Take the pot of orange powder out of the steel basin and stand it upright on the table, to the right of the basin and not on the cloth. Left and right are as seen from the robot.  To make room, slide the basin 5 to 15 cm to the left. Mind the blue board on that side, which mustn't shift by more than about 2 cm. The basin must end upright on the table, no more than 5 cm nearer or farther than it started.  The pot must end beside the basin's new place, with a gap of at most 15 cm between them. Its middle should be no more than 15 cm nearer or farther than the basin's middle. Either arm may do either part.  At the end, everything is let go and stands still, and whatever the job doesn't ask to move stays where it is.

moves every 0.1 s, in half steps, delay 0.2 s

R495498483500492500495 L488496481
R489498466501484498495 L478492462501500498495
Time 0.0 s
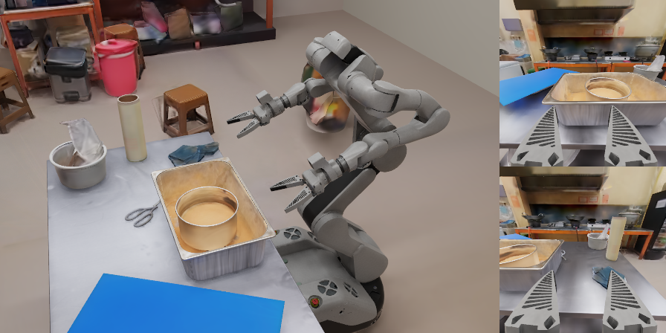C535 R481765704412534466464499593118e638720743 L524768583412536468465500594119e677718638

R481494442501474498484 L457482437501500496483
R475488423501468498487 L444478420502500494486
R469484414501464498481 L431476413503502497484
R468482414503462499488 L428476412503502499489
R467482416503462499482 L428482410501502498483e390592388
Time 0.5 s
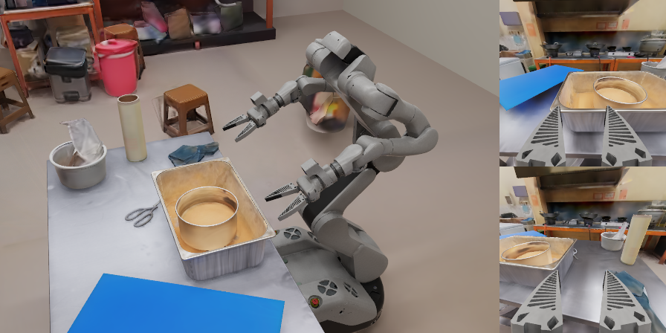C535 R478765692421537450447500585096e627733749 L518768568415541468465500594098e667736629

R468486418503464499488 L431488409501502498489e396562381
R467484420502464501482e342564536 L433496408499500496483
R467484422504464501489e339546533 L435500410500500494489
R469488444504474501490 L451498431501502496491
R479490458502482501495 L465496449e466494441
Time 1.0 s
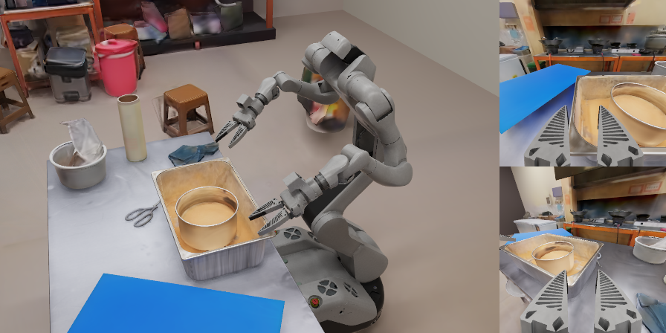C535 R472763670443539428422501563063e594755758 L502768546417546469465500594067e643755605

R491496478502490501500 L481500476
R497498490 L494498487
R501500496 L499496497
R503502497
R503502497
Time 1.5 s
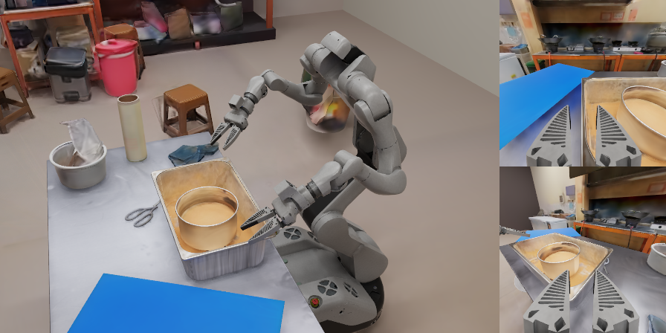C535 R468761664450540423416499554055e577758760 L496768537417547470466500594061e635755594

R503502497
R503502497
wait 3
L487512495501500496500
L476524491502500494500
L467536492503500492495
L466540488501498492495
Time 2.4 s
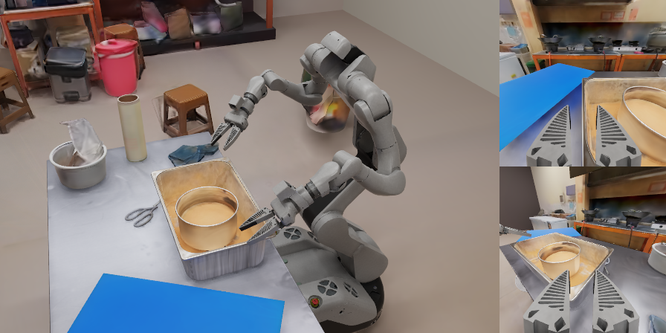C535 R468761663451541423415499553055e577758760 L495769537417548470466499594061e633755593

L466540483501498492494
L464540483503500491500e464492464
L469534485503500492500e471490464
L474528489500500494500
L484516496499500496460
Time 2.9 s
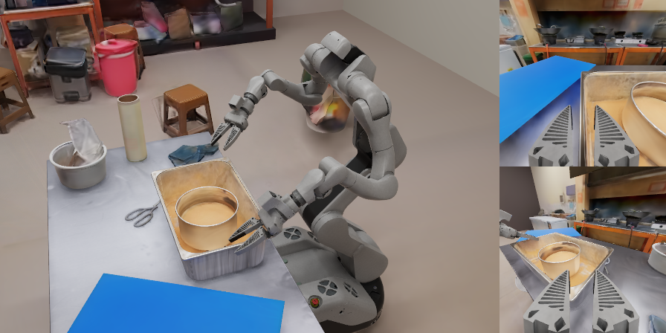C535 R468761663451541423415499553055e577758760 L486779534421554471466499594052e625755587

L494504498501500498460
L500502500500500500469
L500504500500500500478
L500504500500500500478
L500504500500500500478
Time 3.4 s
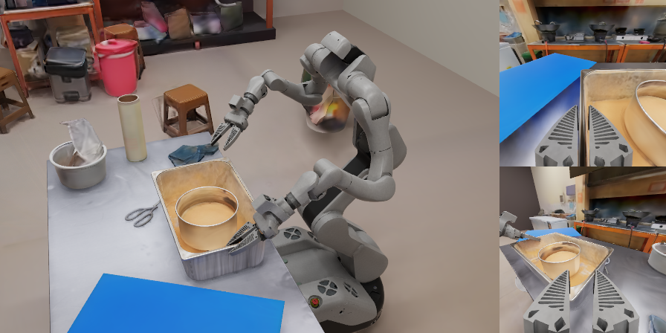C535 R468761663451541423415499553055e576759760 L483781533422556472466500594024e622754584

R497500484501500498500 L502496501
R495502466503500497500 L502490501
R484498443508500496500 L511492493
R480492425512498496500 L518494485500496500490e519488490
R473486416512498496500 L528494476
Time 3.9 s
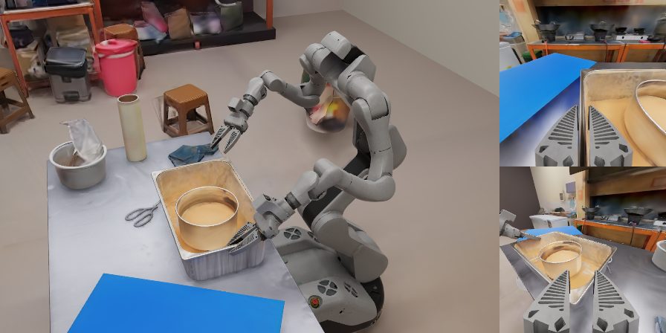C535 R468763658453544423415501553055e571760757 L483781533422556472466500594024e622754584

R469484414511500498500 L535492468497496501490
R468486412511502498500 L537494462497494501490
R464496412517502495500e332444482 L534494465
R461502403519502494500e333440450 L532494465498496499490
R451498399521504495500e346438421 L532494465498496499490
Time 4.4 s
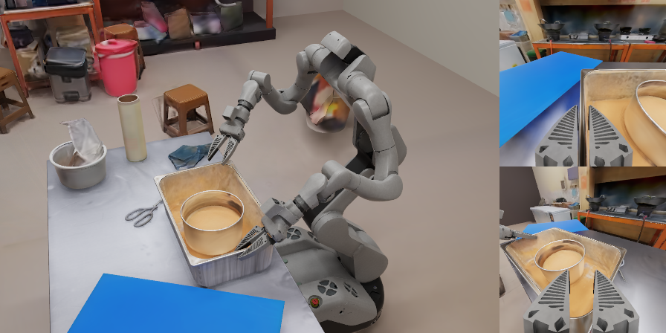C535 R467764637458553426414503550055e543760744 L491781527423556469462499593024e628751583

R446492397518504496500e369438399 L532494465499496502490e534476489
R446486395516502497500e395440390 L531494462499496502490e537472486
R453480400511502498500 L531494460
R466484405510502497500 L532494458497496501490
R478494409510500495500e450440422 L524494468
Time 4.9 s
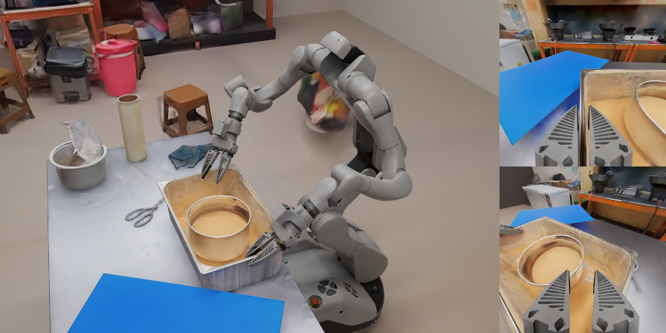C535 R461768614463567436414501550055e516749727 L499781519424557467460499591023e635747581

R481498412508498495500e449434435 L516494478497496501490
R470488436505502498500 L507498486
R478486454 L503502491e512484490
R490490475e483474489 L503500491e512484490
R495492490e484482503 L505500493
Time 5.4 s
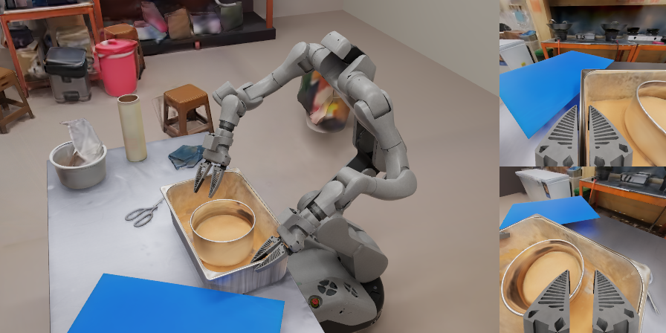C535 R457770594467574441413500550055e506737709 L503781514425556466458499591023e639745581

R489490500 L502500494
R494494498 L502500494
R499496497 L502500494
R499496497 L501500496
L501500496
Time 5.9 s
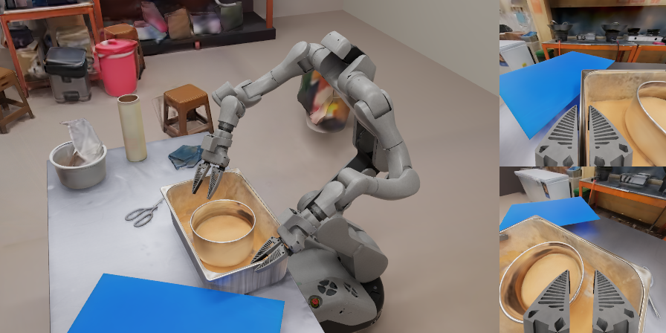C535 R456769593466574442413500550055e504734708 L503781513425556465458499591023e640744580

hold
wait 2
R493520489503500499500 L501500498500500500538
R487542478 L500500500500500500538
R479562469 L512490507499500502532
R475572463e494492500 L524480515498502506507
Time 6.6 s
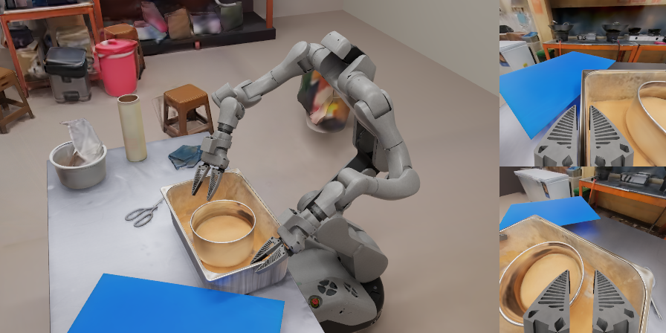C535 R455772591467574442413500550055e504734707 L504781513425556464457500590041e641743581

R477570468e494492500 L539468527497502509500e558486534
R470554478 L549464535497502509500
R480546484 L554464539497502509500
R490544486 L553464541498502512500
R493524491500500500460 L541474534499502508500
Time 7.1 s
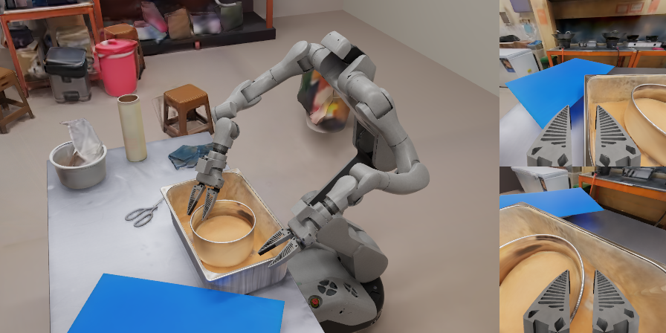C535 R451788583467574442413500550055e504734706 L513773515422549461456502590059e651741587

R496508499500500500460 L531484526500502506500
R497492501497500497466 L515490518
R497486501495500492489 L504500512
R497478501492500487491 L497500508
R494470500491502484492 L497498508
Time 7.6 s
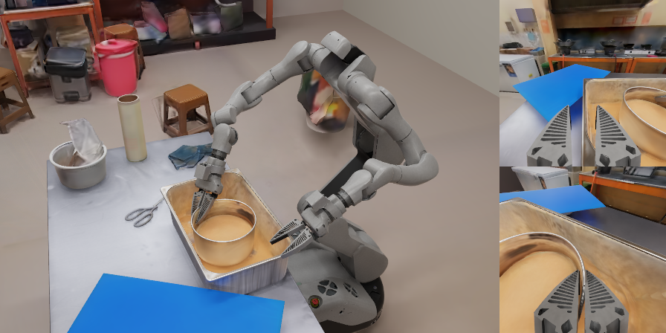C535 R451792582468574441413503550009e505734706 L521767520419544461457501590059e661738597

R492452497491502488492 L498498506
R494440498494500494492 L498500506
R496440494 L498500506
R497442490
R499460491
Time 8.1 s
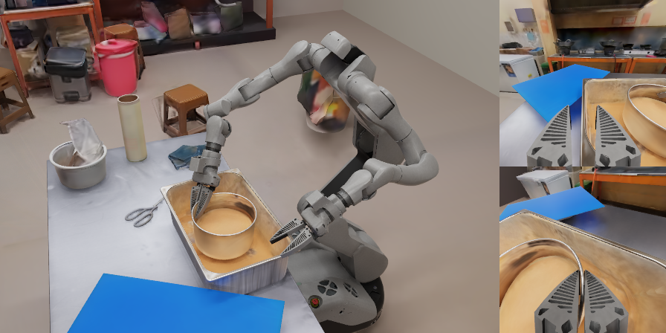C535 R450786583475575439414513550008e503731706 L521767520419544461457500590059e661738598

R502474490
R502482490
R502482490
R502482490
R502482490
R501486492
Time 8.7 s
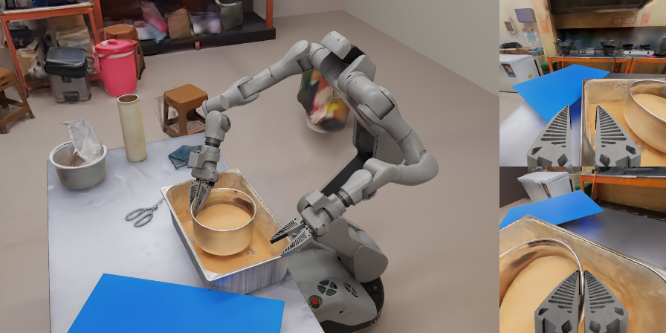C535 R450782583475575438414512550008e502729706 L521767521419544461457500590059e661738598

R502492494
R501494496
R501496498
hold
hold
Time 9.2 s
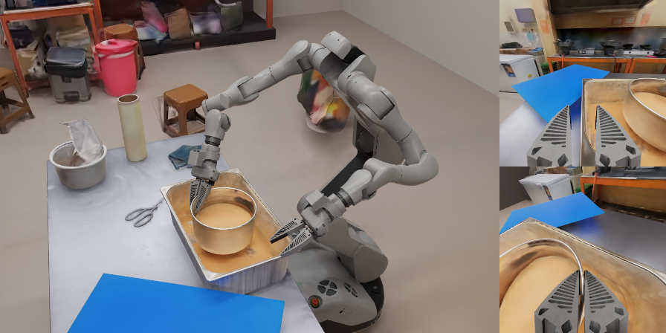C535 R450780582475574437414513549008e501729705 L521767521419543461457500590059e661738598

hold
R498480499
R500462500
R498434499501500498493
R499418502
R495404509500502500493
R493402519e469446508
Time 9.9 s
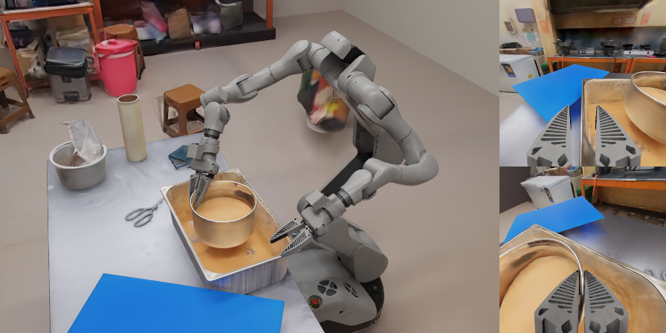C535 R450770582477574437414515549008e499725704 L521767521419543461457500590059e661738598

R488414545500504500493e465452536
R477420570500506500493
R460450598501512503493
R465478613501512503493
R472504619502510501493e487500612
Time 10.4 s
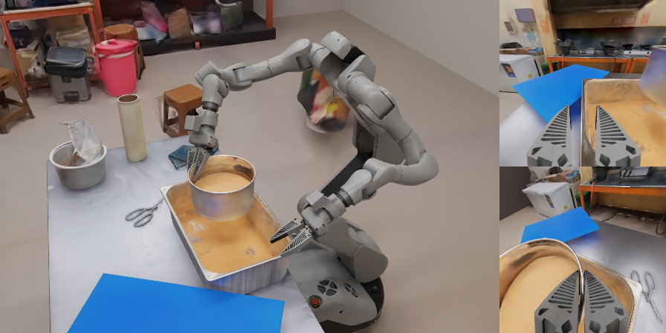C535 R449747591476573436416518552008e493715710 L521767521419543461457500590059e661738598

R470514623504512501493e492492623
R465510626504514501493
R462506622502514501493
R468512624503512499493
R473514622503512499493e525478613
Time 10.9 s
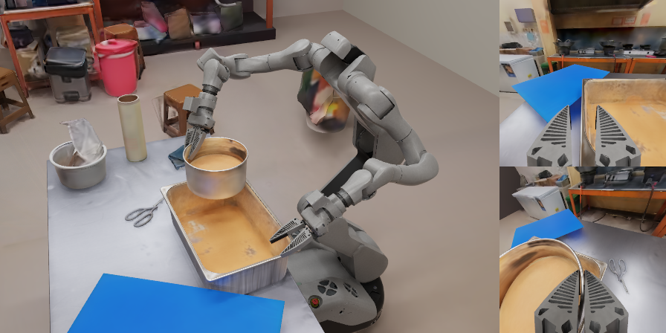C535 R443744619469573439421517559008e492715735 L521767521419544461457500590059e661738598

R476516623503512499493e530470615
R469508625502514501493
R465506626502514501493
R469512625503514499493
R471516628504514499493
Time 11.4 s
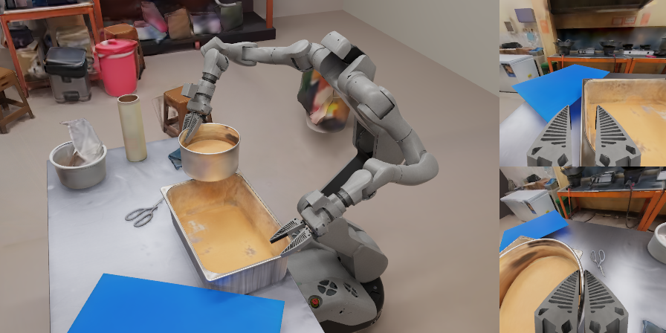C535 R437744647464572441427517566008e499710760 L521767521419544461457500590059e661738598

R473518628504512499493
R475532623504512499493
R476548619505512498493
R481578593503510497493
R485596571503508499493
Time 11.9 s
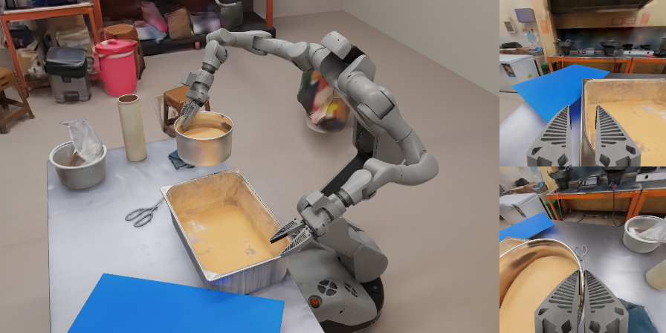C535 R431745675459573445433517572008e512705778 L521767521419544461457500590059e661738598

R495610543503506499493e542528519
R509634522502504494493
R518648515503502491493
R507624509
R502602507e516570486
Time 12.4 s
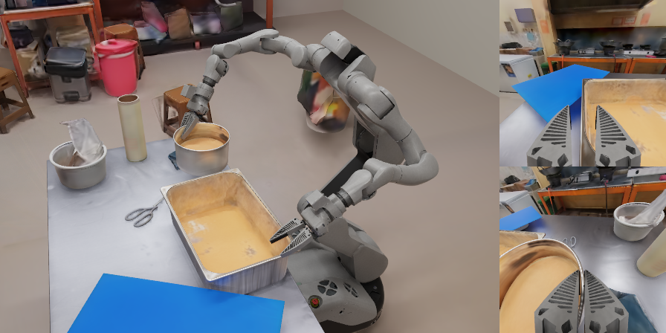C535 R428767686456573447436516575008e523707785 L521767521419544461457500590059e661738598

R502592507e517576483
R512584507503502497493
R518570504505500498493
R504544506e511542487
R500538506504500501493e512544483
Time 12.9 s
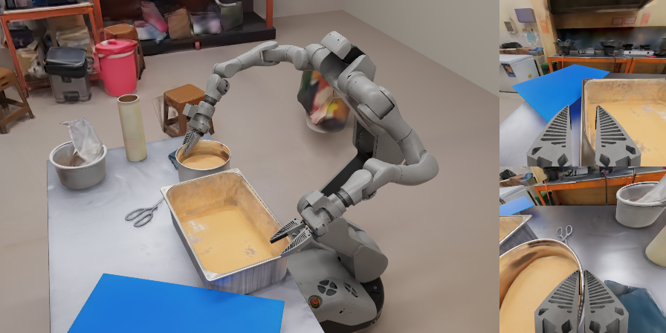C535 R428788686456573448436515576008e527720783 L521767521419544461457500590059e661738598

R509534505
R511524506
R503514510
R503514510
R502514511
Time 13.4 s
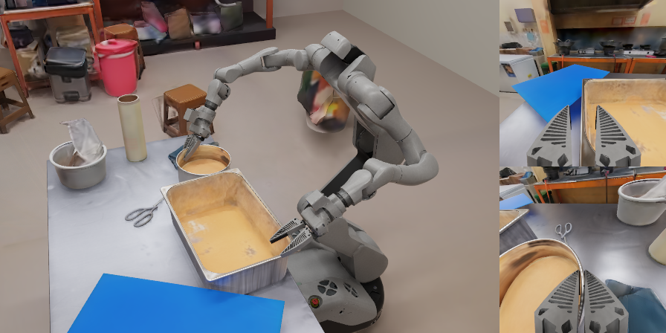C535 R428792686455573448436514576008e528726781 L521767521419544461457500590059e661738598

R502514511
R503512510
R503510510
R502508507
R501506504
R501504503
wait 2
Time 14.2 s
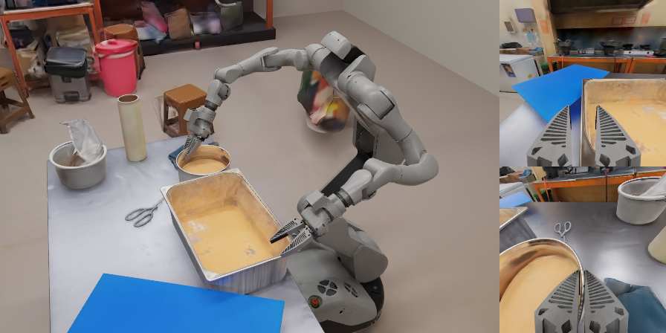C535 R428793687455573449436514576008e528726781 L521767521419544461457500590059e661738598

hold
R500502500500500500540
R500502500500500500540
R500500500500500500537
R501500498500500500514
R501500498500500500506
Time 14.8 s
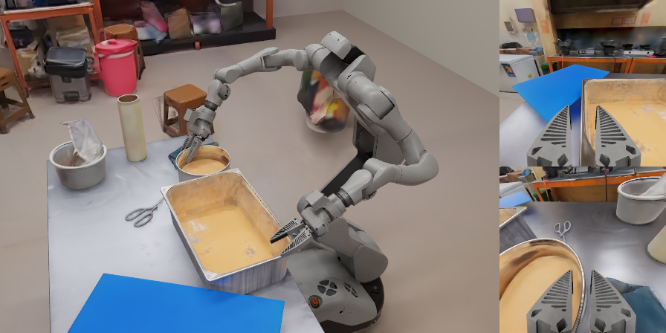C535 R428793687455574449436513576045e528726781 L521767521419544461457500590059e661738598

R500500500
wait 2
R510484508501500504500
R520468516499500508500
R535452527500500511500e553472541
R550452539503500514500e575498534
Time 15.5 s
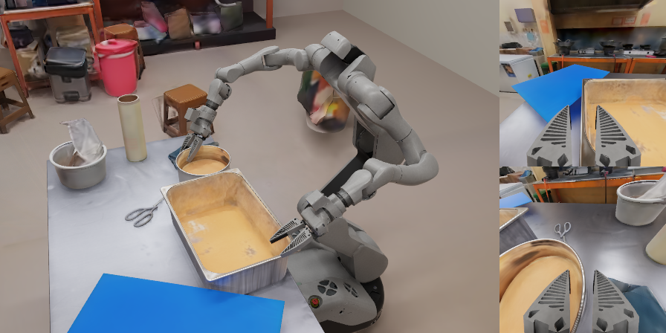C535 R429790687453572449436512576054e531725783 L521767521419544461457500590059e661738598

R572470543505500510500
R582484545506500506500
R562490533504502506500
R543492522501502503500e553532500
R521494512
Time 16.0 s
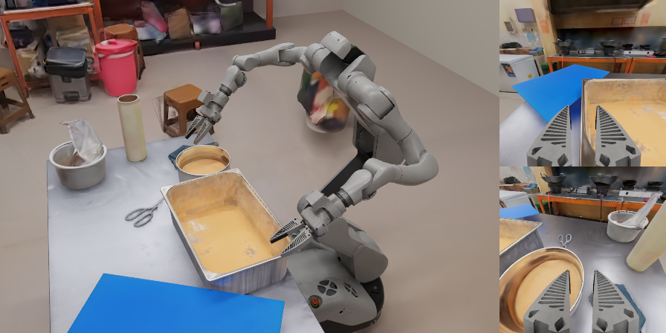C535 R437773696442565450435501576054e546724790 L521767521419544461457500590059e661738598

R506498506
hold
R499496502
R499496502
R499496502
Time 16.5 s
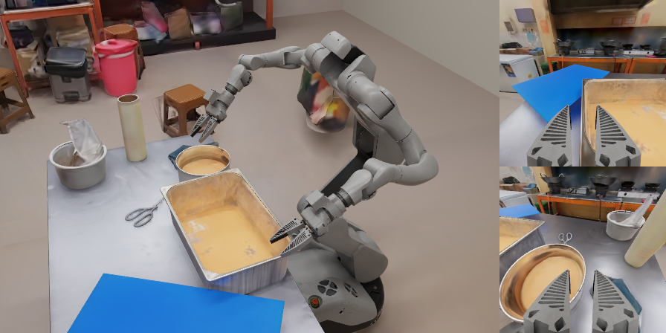C535 R441772698442564451436501577054e552728790 L521767521419544461457500590059e661738598

hold
hold
hold
hold
hold
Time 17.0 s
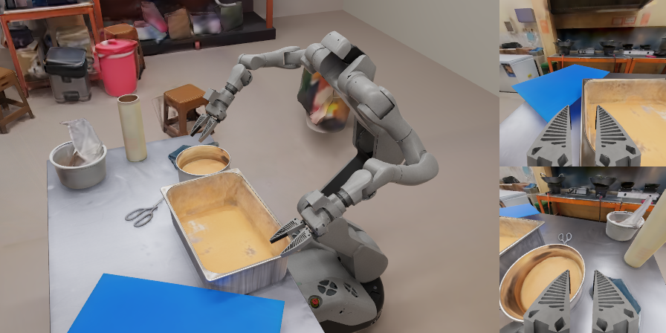C535 R441772698441564451436500577054e552728790 L521767521419544461457500590059e661738598

hold
hold
hold
hold
hold
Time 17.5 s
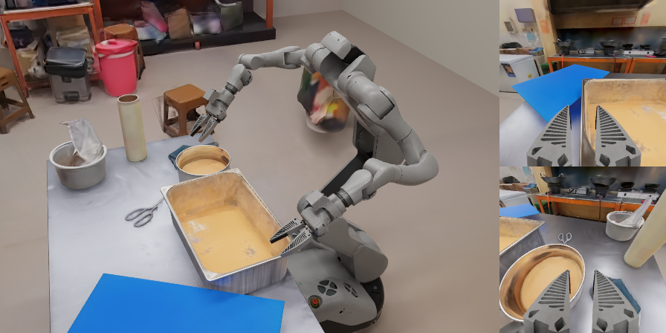C535 R441772698441564451436500577054e552728790 L521767521419544461457500590059e661738598

hold
hold
hold
hold
hold
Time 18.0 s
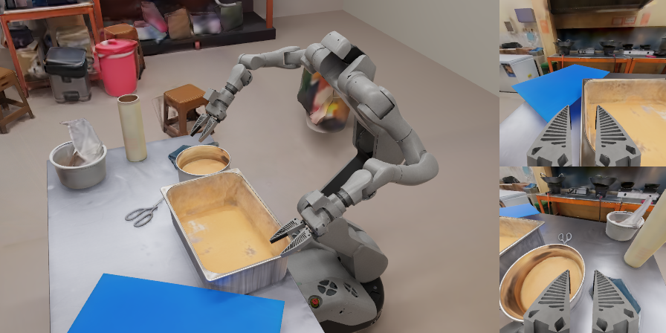C535 R441772698441564451436500577054e552728790 L521767521419544461457500590059e661738598

done
